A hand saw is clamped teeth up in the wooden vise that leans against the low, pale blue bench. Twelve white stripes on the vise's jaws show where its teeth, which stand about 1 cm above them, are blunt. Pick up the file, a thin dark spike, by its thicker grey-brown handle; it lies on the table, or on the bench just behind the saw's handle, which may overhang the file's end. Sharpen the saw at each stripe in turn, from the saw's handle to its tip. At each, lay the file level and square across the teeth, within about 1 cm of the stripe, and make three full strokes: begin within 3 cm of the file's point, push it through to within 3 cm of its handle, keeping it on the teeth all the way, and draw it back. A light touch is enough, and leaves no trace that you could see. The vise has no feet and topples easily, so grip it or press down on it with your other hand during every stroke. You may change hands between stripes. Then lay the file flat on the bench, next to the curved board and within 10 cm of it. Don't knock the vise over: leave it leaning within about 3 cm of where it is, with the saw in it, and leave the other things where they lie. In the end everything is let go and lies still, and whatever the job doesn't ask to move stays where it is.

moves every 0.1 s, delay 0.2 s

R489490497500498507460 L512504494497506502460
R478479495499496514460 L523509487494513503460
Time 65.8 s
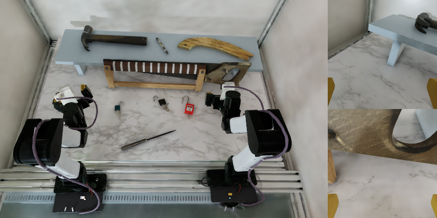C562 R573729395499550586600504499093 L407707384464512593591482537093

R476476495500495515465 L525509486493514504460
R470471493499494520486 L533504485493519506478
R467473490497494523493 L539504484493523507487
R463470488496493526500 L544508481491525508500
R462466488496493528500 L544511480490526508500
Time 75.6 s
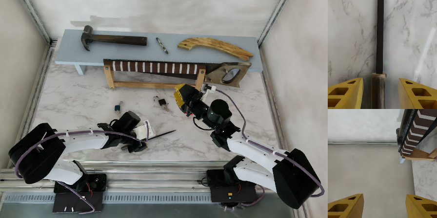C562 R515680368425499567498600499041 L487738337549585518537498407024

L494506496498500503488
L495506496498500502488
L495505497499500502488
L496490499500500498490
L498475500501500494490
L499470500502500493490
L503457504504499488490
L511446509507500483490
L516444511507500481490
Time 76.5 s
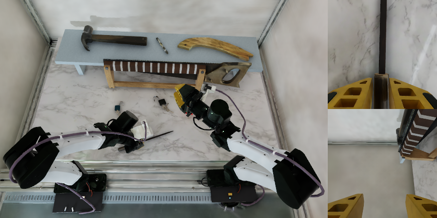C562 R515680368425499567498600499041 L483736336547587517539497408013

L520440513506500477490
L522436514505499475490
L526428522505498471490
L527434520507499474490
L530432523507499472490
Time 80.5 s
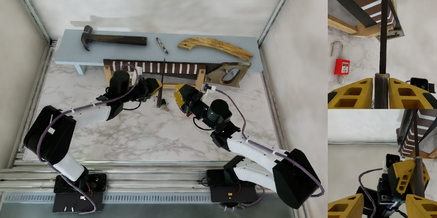C562 R515680368425499567498600499041 L503693383585525547527404502013

R503498499 L512444514509496482490
R504498499499499500500 L513446514507496481490
R503497498 L511446512510497483490
R502495498 L509446510512499486490
R501493496 L508448508514500488490
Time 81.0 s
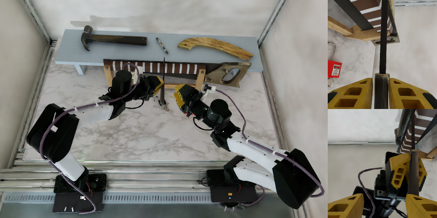C562 R515681368426501567499600497041 L504692386583522550520403510013

R500491496502499502500 L507449508515500489490
R500491497502499502500 L507449507515501489490
R500492497 L508449507516501490490
R500495498 L507452506516501490490
R500497499 L505460504514501492490
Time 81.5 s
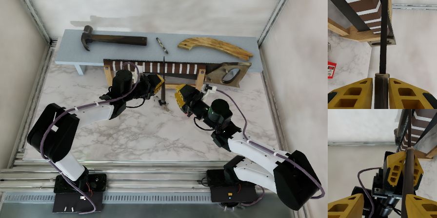C562 R515681368426501567499600497041 L505690387583520552516402512013

L503471502511501494490
L501480500508501496490
L501484500506501497490
L501489499504501498490
L500493499503500499490
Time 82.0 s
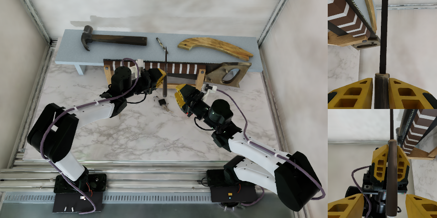C562 R515680367425500566498600498041 L506681388584510553510401502013

L500496499
L500499499
hold
hold
hold
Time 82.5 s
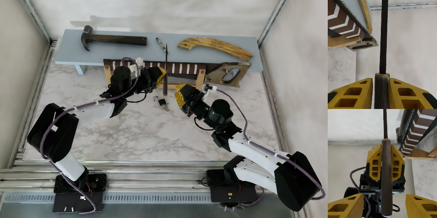C562 R515680367425500566498600498041 L507679388584507553508400499013

R489502504500500500495
R481503507501500500495
R476504509
R482500507502502501500
R487494507504504502500
R490491508505504503500
R489493508505504502500
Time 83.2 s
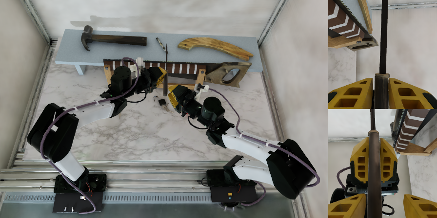C562 R509683369423504564500600495037 L507679388584507553509400499013

R490496507504504502500
R491495506504503502500
R492494506504503502500
R493493507504503502500
R492493506503503502500
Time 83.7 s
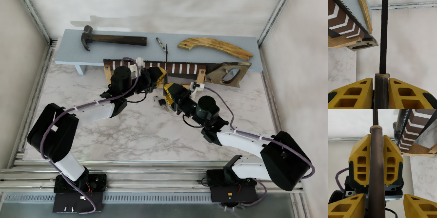C562 R505683371424502564499600496037 L507679388584507553509400499013

R495494505503503502464
R497496503503503501464
R499498502502503501485
R499499502502503501486
R499499502502503501486
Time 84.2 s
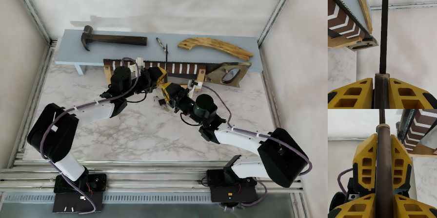C562 R503681372424500565498600497015 L507679388584507553509400499013

R499499502502503501486
R499499502502503501490
R500499502
hold
hold
L500501498
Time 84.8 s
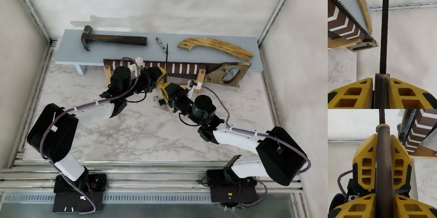C562 R502681372425499566497600498015 L506679389584507554509400498013

L500501498
L500501498
L500502499
L500502499
L501502498
L501502499
L501502499
L501502499
L500502499498501500522
L501502499498501500522
L500502499499501500518
R499504498 L500503500
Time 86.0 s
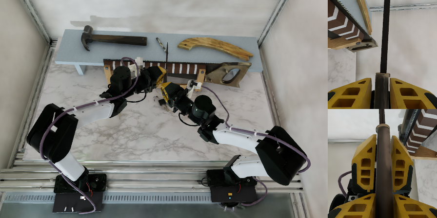C562 R502680372426498567497600500015 L506678388584506554508400499024

R498506498498498498490 L499503501
R498506498498498498490 L499502502
R498506498498498499490 L485504500502499503518
R498505498498498499490 L470507499502499504518
R499505498498498499490 L458509497502499505510
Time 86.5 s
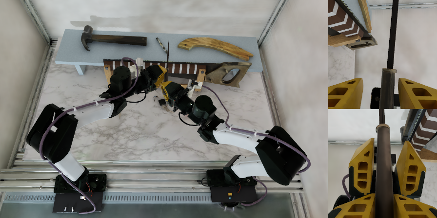C562 R502679373426496568496600501015 L506679388585506553507400500037

R499505498498498499490 L463505501502498504500
R498505498498498499490 L466510502505497508500
R499505498 L468517501507496512500
R499505499 L462525505508492517500
R499504499 L457527510509488519500
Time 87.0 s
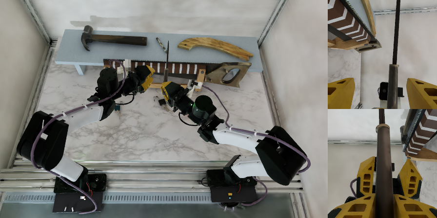C562 R502679372426497567496600501015 L494681387583509555512401498051

R500502500 L468520510508490516500
L468522510509489517500
L465524511510488519500
L458524513513486521500
L456520515516485522500
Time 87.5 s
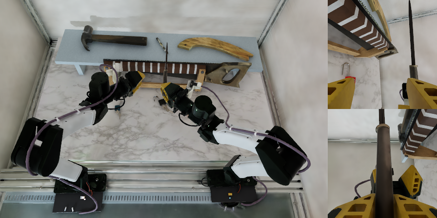C562 R502681372425498566497600500015 L483688386577517562529405490051

L456522515516485523500
L456525515516485524500
R514504497501500499490 L457525515515486523500
R528509493 L458525516515486522500
R530507491502499499490 L466519515513488518500
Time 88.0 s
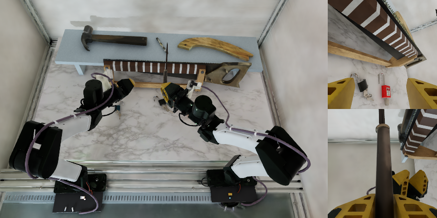C562 R502681372425499566497600499015 L470700387563526573553416484051

R529500489504497499490 L465521515512488519500
R526499488505495499490 L461521514513487521500
R529506488504495498490 L455523515515486523500
R530512487502495496490 L453524514515485524500
R528510486503494496490 L455521514515485523500
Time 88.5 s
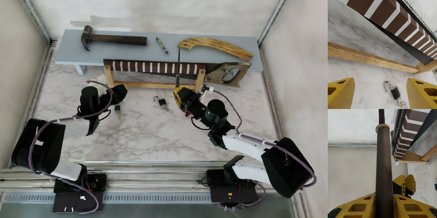C562 R516687371426502568499600497015 L460708388550529582571432481051

R528508486504493497490 L456516515516486523500
R526506485505493497490 L459512516516487521500
R521505486506493497490 L463509515515488519500
R513499486507492497490 L469504513514490515500
R508496489507492498490 L478500516512492511500
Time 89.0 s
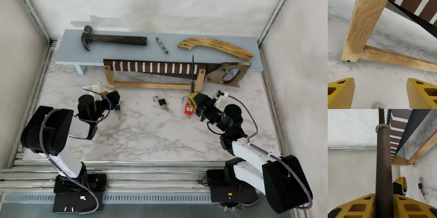C562 R531694369427505568502600495015 L447720391534530589587453483051

R505493492507493498490 L484498518510494508500
R504492494507495498490 L489498520508495507500
R503491495507496498490 L490497521508495506500
R503491496507496498490 L490496521508495505500
R503492497507497498490 L491498519506495504500
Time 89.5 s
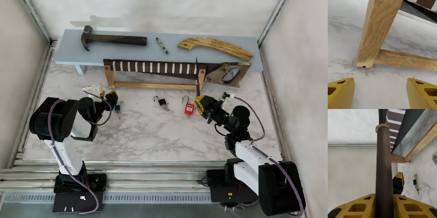C562 R536696367424505564503600495015 L444723393529526592591464482051

R503492497507497498490 L491499518506495504500
R503492497507497498490 L492499519506495504500
R502493498507498499490 L491500516505495503500
R500493498506498499490 L491500513504495503500
R498492498506498499490 L491498510503495502500
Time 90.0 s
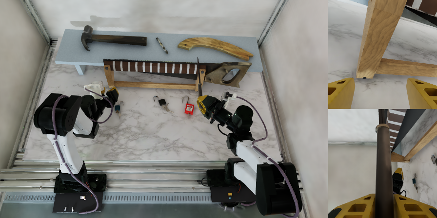C562 R539696367423505563503600496015 L444723398528523593592467480051

R498491499506499499490 L491499510503495502500
R499491499506499499490 L490499509503495502500
R499491499506499499490 L490499509503495502500
R499492499506499499490 L492500507502496502500
R499492500506500499490 L494500505502497501500
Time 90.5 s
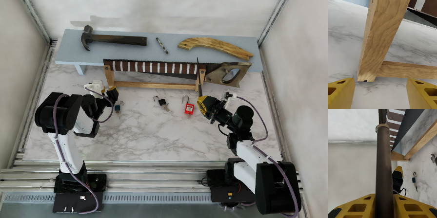C562 R539696367422505562503600496015 L444723399527522594593468480051

R500494500504500499490 L496500503
R500497500 L497500501
L498500500
hold
hold
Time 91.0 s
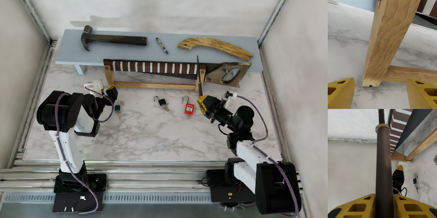C562 R538694367422503562504600501015 L442723400524520595594470483051

hold
hold
hold
hold
hold
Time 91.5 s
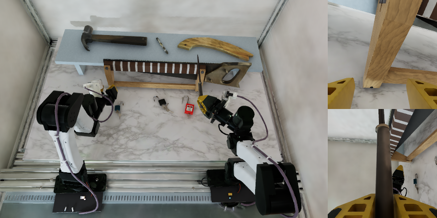C562 R538694367422502562504600502015 L442723400524519595594470483051

L504502508
L507503515500502500500
L509503520
L509504513
L507506509499502500500
L505508508
L504508510
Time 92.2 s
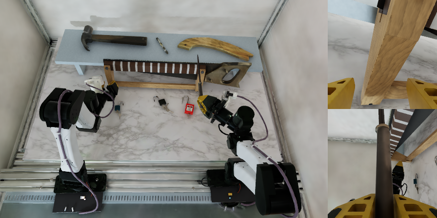C562 R538694367422502562504600502015 L443722406524516596594470482051

L505504510499501500500
L505505509
L505507508
L504507508498501500500
L504507505
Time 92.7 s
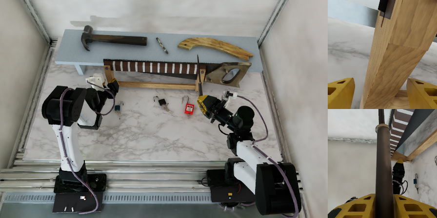C562 R538694367422502562504600502015 L443722410524515596594470481051

L504508502497501500495
L504507500497501500495
L504506500497501500493
L504506500497501500493
L504507500497501500493
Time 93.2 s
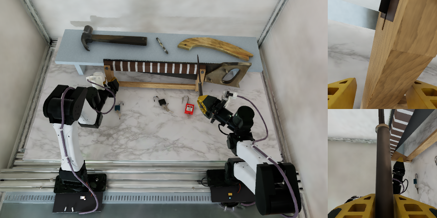C562 R538694367422502562504600502015 L443723412524514596594470481046

L503507500497501500493
L502507500497501500493
L501506500497501500493
L501506500497501500495
L501506500497501500495
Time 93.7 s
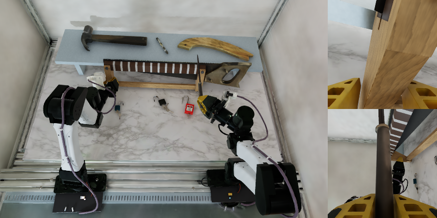C562 R538694367422503562504600501015 L444723412524514596593470481039

L501506500497500500506
L500506500
L500506500
L500506500
L501506500
L501506500
L500506500
L500506500
L500506500
L500506500
L500506500
L500506500
L500506500
L500506500
L500506500
R497515498494499500490 L500506500
R493529496488497500490 L500506500
R494531496487498500490 L500506500
R495532495486498500490 L500506500
R498529493486499500490 L500506500
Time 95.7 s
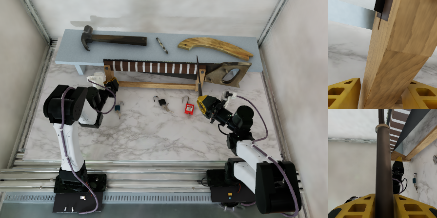C562 R538696367421505561505600498015 L444723412524514596594471481039

R499520506488500500490 L500506500
R499514520488500501490 L500506500
R499508529489501501490 L500506500
R500508536489501500490 L500506500
R502513536489502500490 L500506500
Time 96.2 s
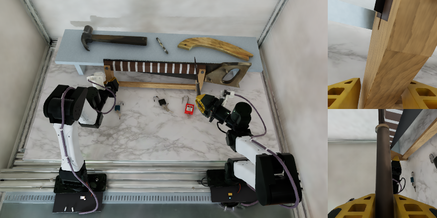C562 R537697371421507561505600494015 L444723412524514596594471481039

R503514540489502500490 L500506500
R503515528491502500490 L501506500
R503516528492502500490 L500506500
R502517532492501500490 L500506500
R502516540493501500490 L500506500
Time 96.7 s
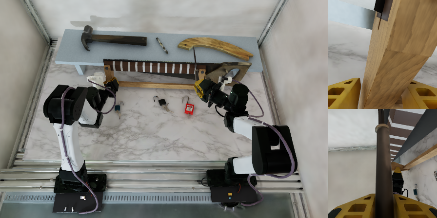C562 R536695385421510561505599489015 L444723412524514596594471481039

R502516512494501500490 L501506500
R501515481495500500490 L500506500
R500514465496500500490 L500506500
R500515456496499500490 L500506500
R499517454496499501490 L501506500
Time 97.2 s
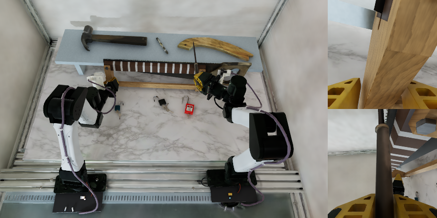C562 R537695392422511561505599488015 L444723412524514596594471481039

R499518451496499501490 L500506500
R498517464496499501490 L500506500
R498520464496499501490 L500506500
R499523462496499500490 L501506500
R501526454496499501490 L500506500
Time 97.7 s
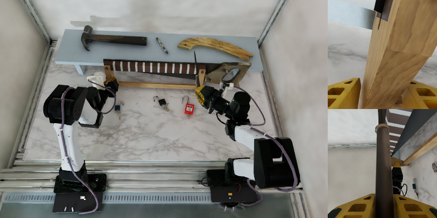C562 R537696377421509561505600491015 L444723412524514596594471481039

R500521480494499500490 L500506500
R499515510491500500490 L500506500
R499511526490501500490 L500506500
R500509536490501500490 L500506500
R502513537490502500490 L500506500
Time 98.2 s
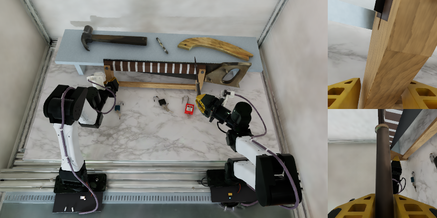C562 R537697371421508561504600493015 L444723412524514596594471480039

R503513541490502500490 L501506500
R503515527491502500490 L501506500
R503516528492502500490 L500506500
R502516532493501500490 L500506500
R502516540493501500490 L500506500
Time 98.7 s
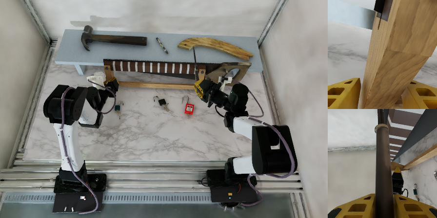C562 R537695385421511561505599489015 L444723412524514596594471480039

R502515512494501500490 L500506500
R501514481495500500490 L500506500
R500514466496500500490 L500506500
R500515456496499500490 L500506500
R499516454496499500490 L500506500
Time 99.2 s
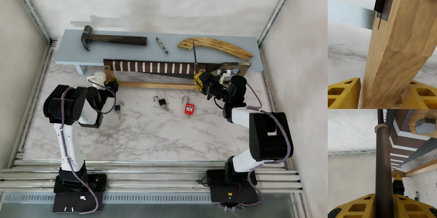C562 R537696392422511561505599488015 L444723412524514596594471480039

R499517451497499501490 L501506500
R498517464496499501490 L501506500
R498520465496499501490 L500506500
R500523462496499501490 L500506500
R500525453497499501490 L500506500
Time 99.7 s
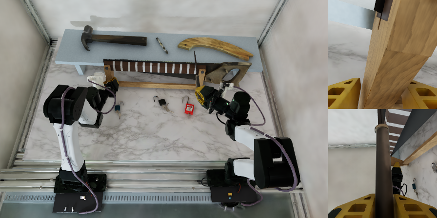C562 R537696377421509561505599491015 L444723412524514596594471480039

R500520480494499500490 L500506500
R499514510491500500490 L500506500
R499510527490501500490 L500506500
R500509536491501500490 L500506500
R502513536490502500490 L500506500
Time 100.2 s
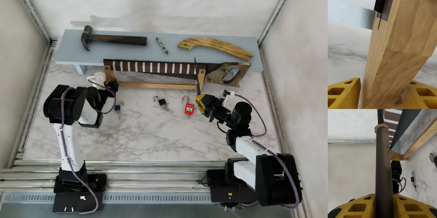C562 R537697371421508561504600493015 L444723412524514596594471480039

R503513540490502500490 L500506500
R503514527491502500490 L501506500
R503515529492502500490 L500506500
R502516532493501500490 L500506500
R502516540493501500490 L500506500
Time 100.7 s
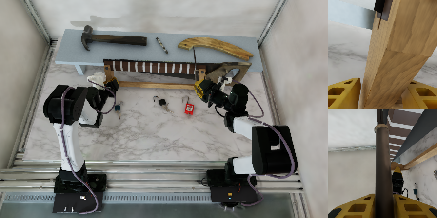C562 R536695385421511561505599489015 L444723412524514596594471480039

R502515512495501500490 L501506500
R501514481496500500490 L501506500
R500514466496500500490 L500506500
R500515456497499500490 L500506500
R499516454497499500490 L500506500
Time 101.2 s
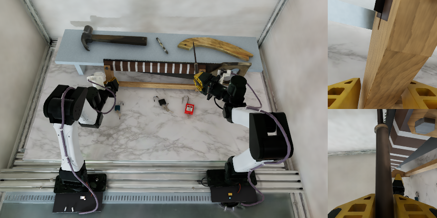C562 R537696392422511561505599488015 L444723412524514596594471480039

R499517451497499500490 L500506500
R498516464496499500490 L500506500
R499519465496499501490 L500506500
R500523462496499501490 L500506500
R501526454496499501490 L500506500
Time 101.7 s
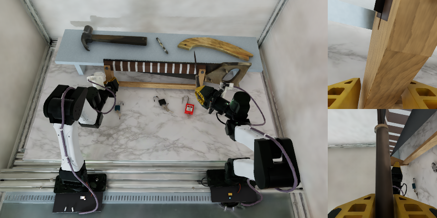C562 R537696377421509561505599491015 L444723412524514596594471480039

R500507469503499501490 L500506500
R498488487509499500490 L501506500
R492488497506499502490 L500506500
R488493498503499504490 L500506500
R487494499501499506490 L500506500
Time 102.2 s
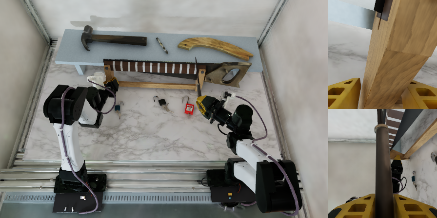C562 R537696367421505561504600496015 L444723412524514596594471480039

R491497501500501507490 L501506500
R493499502499503507490 L501506500
R493499501499503507490 L500506500
R493500500499503507490 L500506500
R496503500498503506490 L500506500
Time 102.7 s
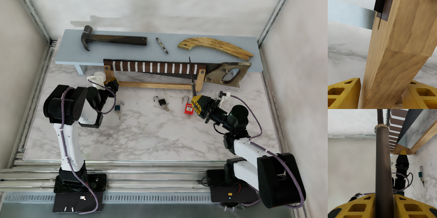C562 R532694366418501558498600496015 L444723412524514596594471480039

R500504500499503504490 L500506500
R502505499499503502490 L500506500
R503506498 L500506500
R502507497 L500506500
R502507497 L500506500
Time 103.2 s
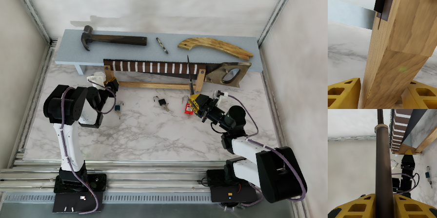C562 R530693367419498559494600495015 L444723412524514596594471480039

R501505497 L500506500
R501502498 L501506500
L501506500
L500506500
L500506500
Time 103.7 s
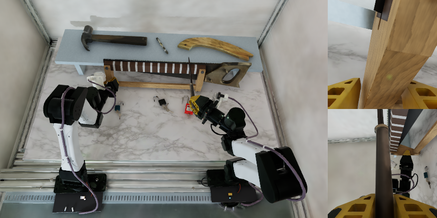C562 R531694366420498560493600494015 L444723412524514596594471480039

L500506500
L500506500
L500506500
R500508500497499500490 L500506500
R500515500494500499490 L501506500
R500520499491500499490 L500506500
R500521498490500499490 L500506500
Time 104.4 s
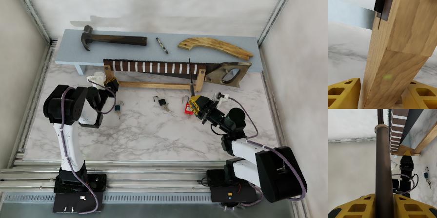C562 R531695366420499560493600493015 L444723412524514596594471480039

R500513512491501500490 L500506500
R501506526492502500490 L501506500
R501500536493503500490 L501506500
R500499543492503500490 L500506500
R501503546492503499490 L500506500
